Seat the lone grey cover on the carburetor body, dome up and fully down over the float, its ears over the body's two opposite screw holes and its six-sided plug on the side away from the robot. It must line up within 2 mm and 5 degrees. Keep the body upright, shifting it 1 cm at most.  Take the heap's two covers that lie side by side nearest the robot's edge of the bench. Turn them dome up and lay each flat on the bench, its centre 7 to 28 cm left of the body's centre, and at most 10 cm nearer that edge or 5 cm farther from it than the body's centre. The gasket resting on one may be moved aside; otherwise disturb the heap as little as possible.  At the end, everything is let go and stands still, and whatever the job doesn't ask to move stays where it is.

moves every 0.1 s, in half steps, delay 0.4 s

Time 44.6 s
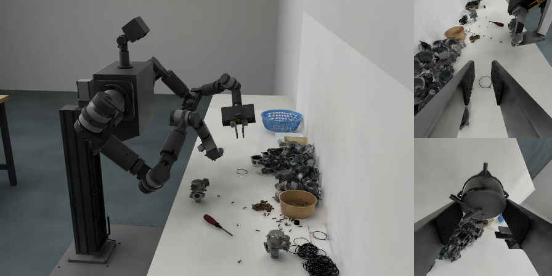C520 R510681701526571566462445574054e460662601 L540673727503556417401514505021e486649829

R486518505481490492490 L515516512521492506500
R485520506481490492490 L517516512521492504500
R486518505479490492490 L516518514521494504500
R486518505479490494490 L516518514519494506500
R486518505481490492490 L515518512519492506500
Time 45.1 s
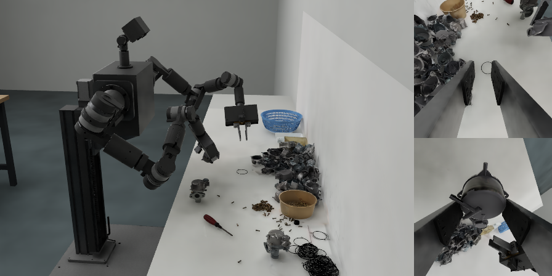C520 R506686703526580554452462579054e464658606 L545678732506571430400508500021e490644826

R486518505481492492490 L515518512521492506500
R486518505481492492490 L515520512521492504500
R486520505481490492490 L513520511519492504500
R488520505479490494490 L513520511519492506500
R488518505479490494490 L513520511521492506500
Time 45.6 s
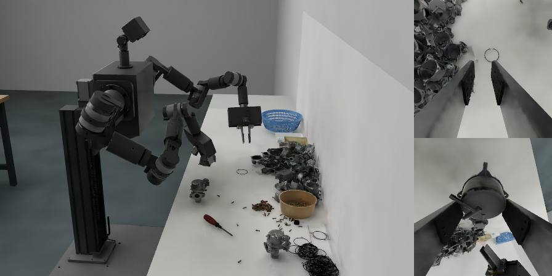C520 R502691704527587541442481580054e467653613 L549684736506584445400503494021e496637821

R486518505489494495490 L513520509512496503500
R488518505e487518507 L513518509
R494512503e490514505 L507512505e495516492
R494512503 L504510504e495518492
R492514503 L507516505
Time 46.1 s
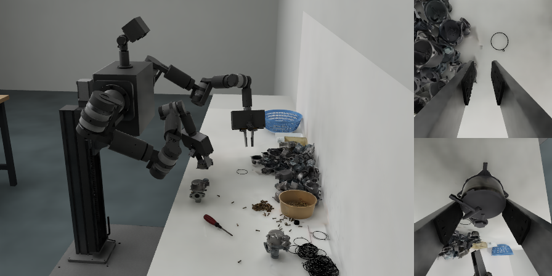C520 R499697705530591527435499576054e468650621 L552689739504592462401500488021e499632813

R492514503 L507516505
R494512503 L507514505
R496512502 L506512503
R496512502 L504512504
R496510500 L504512504
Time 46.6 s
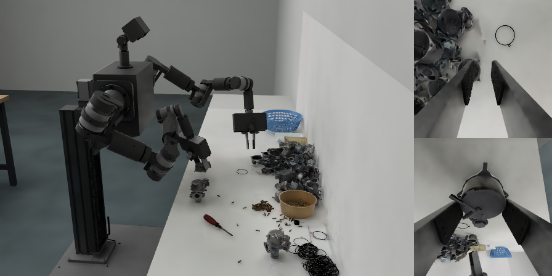C520 R497700706531591527435500576054e466652622 L554693741504593463401500487021e499634811

R498508500 L504510504
R498508502 L502510502
R498508502 L502510502
R498508500 L502508502
R498506500 L502506502
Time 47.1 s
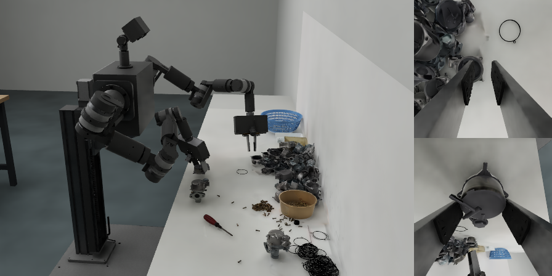C520 R495703707531591527434500576054e465654622 L556696742504593463401500487021e499635810

R498506500 L500508502
R498504500 L500506500
R500504500 L500506500
R500504500 L502504502
R498504500 L502504502
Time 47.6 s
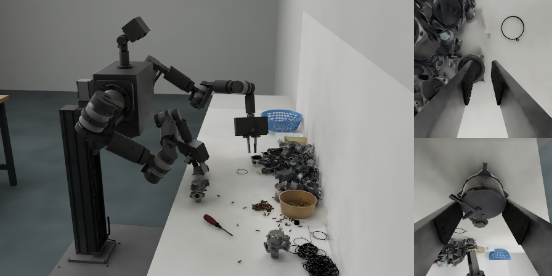C520 R495705707531591527434500575054e465655622 L556699742504593463401500487021e499636810

R500504500 L500506500
R500504500e506492497 L500506500
R500504500e506492497 L500504500
R500504500 L502504500
R500504500 L502506502
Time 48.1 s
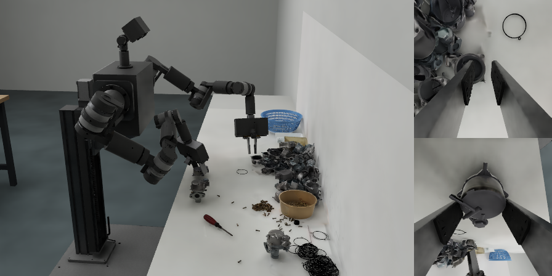C520 R494706707531591527434500575054e465655622 L556700742504593463401500487021e499636810

R500504500 L500506502
R500506500 L500506500
R498506500 L500504500
L500504502
hold
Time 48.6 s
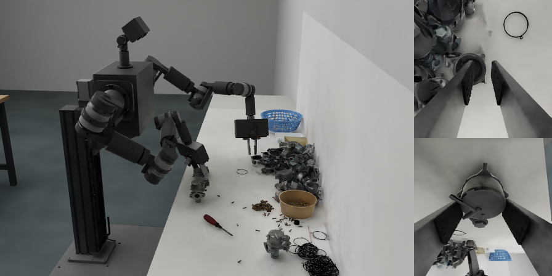C520 R495707707531591527434500576054e465655622 L556701742504593463401500487021e498637810

hold
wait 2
R502500500500500500534 L500508498500504500500
R500500500500500500534 L498518498500506500500
R500500500500500500522 L498520498
L500518498
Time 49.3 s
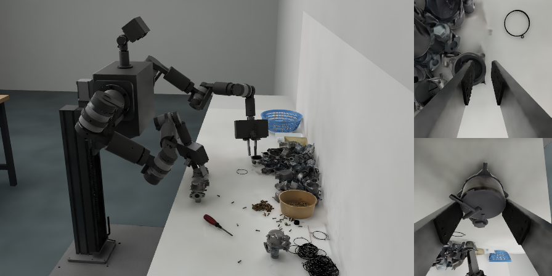C520 R494708707531591527434500575054e465655622 L556702742504593463401500487021e498637810

L500516498
L500514500
L500510500
L500506500
L500504500500500500479
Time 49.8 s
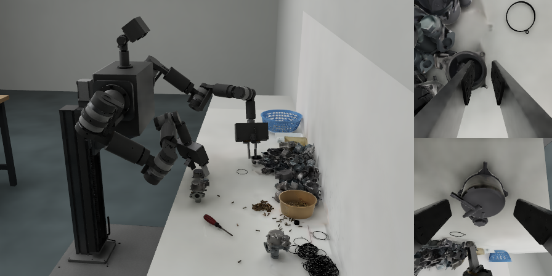C520 R494708707531591527434500575087e465655622 L556706742504593463401500490021e498639809

L500502500500500500479
L500500500500500500495
L500500500500500500495
L500500500500500500495
R500492500 L501496508500484500495
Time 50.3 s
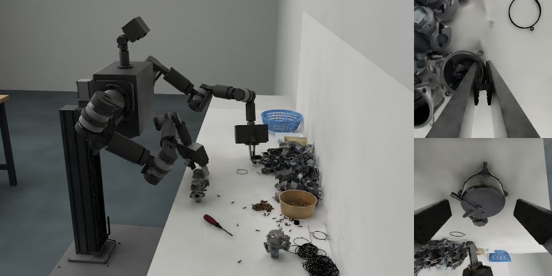C520 R494708707531591527434500575087e465655622 L557708742504593463401500490006e498640809

R500486500 L504494518500468500495
R500480500 L494496505500468500495
R500474500 L487494487500468500495
R500482502 L489498489500480498495
R500470502 L489462491
R498450500 L487424491
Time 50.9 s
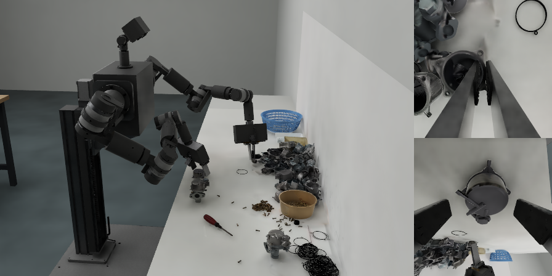C520 R495707707531591526435500576087e465654622 L556707743509593464403499474006e496641812

R504454498515506505500 L478434482486498503495
R512466497529512509500 L469460475471496507495
R515472494533514511500 L465468473467496507495
R515472494533514511500 L463470474469496507495e470540525
R515472494533514511500 L465470473467496509495e468540521
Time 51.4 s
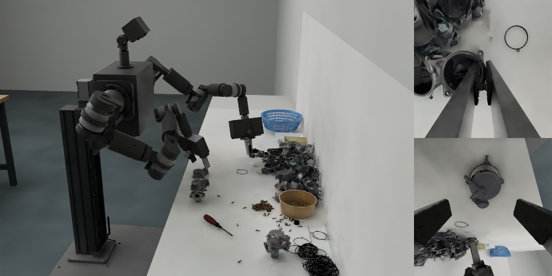C520 R495697707531591529435498576087e467652622 L553698740513592463407498463006e495643815

R514472495533514511500 L465470473467496509495
R515472494531514511500 L465468473467496507495
R515472494531514511500 L465468473467496507495
R514472495533514511500 L465468475469496507495
R514472495533514511500 L465468473469496507495
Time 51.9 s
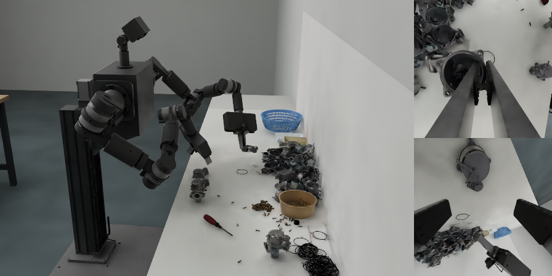C520 R498688707527581552447468578087e463659609 L543688732509577437409480463006e488651822

R515472494533514511500 L465468473467496509495
R515470494533514511500 L463468474467496509495
R514472495533514511500 L465466473467496507495
R514472495533514511500 L465468473467496507495
R514472495533514511500 L465468473467496507495
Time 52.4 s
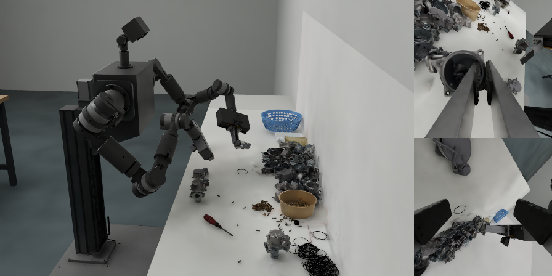C520 R503680705529564571461440570087e454667600 L534679725507555417413462468006e478661827

R514472495533514511500e448532507 L463468474467496509495
R514470495531514511500e449530513 L463466476467496509495
R514470495533514513500 L465466475467496507495
R514470495533512511500 L465466473467496507495
R514472495533512511500 L465466473467496509495
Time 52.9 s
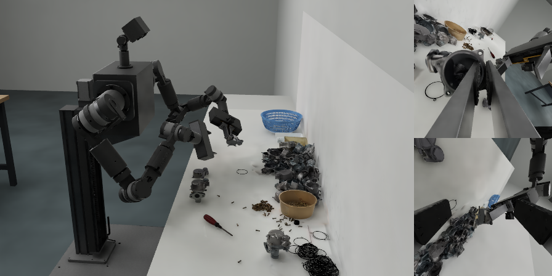C520 R507672703534542584477417551087e442675596 L525670718508526404418447479006e464672825

R514470495533514511500 L465466475467496509495
R514470495533514511500e451518529 L465466475467496507495
R514472495533514511500 L465466475467496507495
R514470495533514511500 L467466475467496509495
R508484497519508506500 L483480488481496506495
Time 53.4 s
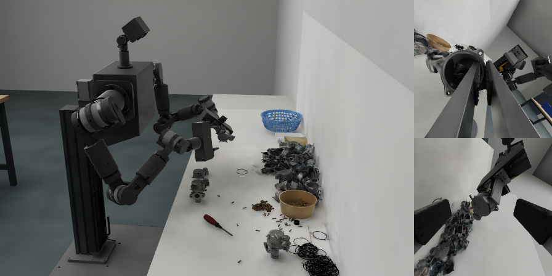C520 R511664702542518589491403524087e429681599 L515661711511496401423437494007e449681817

L496494498
hold
hold
hold
R500500504500498502482
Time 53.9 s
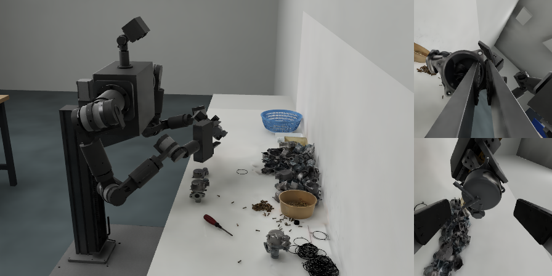C520 R514657700551500586500400500087e420684605 L508653706515472405427433508007e436687806

R501500508500498504482
R501500506502500504493
R499500506
R499500506500500504500
R501500506e509498493
